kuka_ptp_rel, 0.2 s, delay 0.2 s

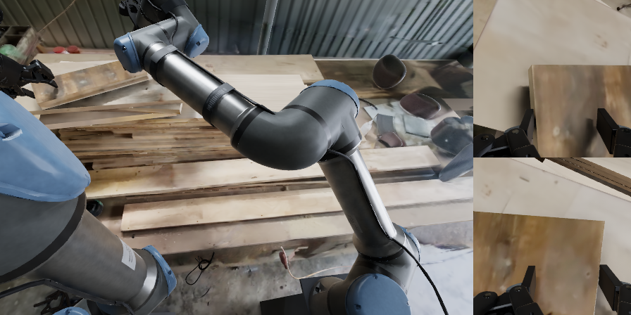R joints -48 -141 -37 -63 104 11, 734 271 370, 19 49 -85, 59 -75 -30, 62. L joints -50 -97 -102 -48 67 8, 616 510 368, 52 -8 -85, 36 -88 30, 62. Camera 25 43 849, 55 -13 -82, -10 -99 9

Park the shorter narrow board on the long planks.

R: PTP_REL {A1 0.08, A2 2.39, A3 -4.01, A4 1.91, A5 -0.36, A6 0.73}
R: GRIP(61.6)
L: PTP_REL {A1 -0.18, A2 1.13, A3 -0.85, A4 -0.36, A5 0.05, A6 0.21}
L: GRIP(61.6)
